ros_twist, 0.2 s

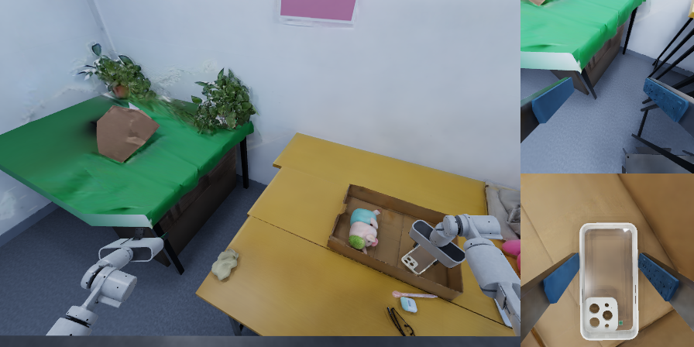R 490 -650 46, 20 -34 -92, -87 -50 0, 75. L 525 420 118, 75 2 -66, 3 -100 0, 94. Base. Camera 60 0 886, 73 0 -68, 0 -100 0

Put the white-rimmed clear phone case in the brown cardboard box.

right_twist: {linear: {x: -0.008, y: 0.003, z: -0.074}, angular: {x: 0.00, y: 0.01, z: 0.00}}
right_gripper: {position: 0.068}
left_twist: {linear: {x: 0.000, y: 0.000, z: 0.000}, angular: {x: 0.00, y: 0.00, z: 0.00}}
left_gripper: {position: 0.094}
cmd_vel: {linear: {x: 0.000, y: 0.000}, angular: {z: 0.00}}
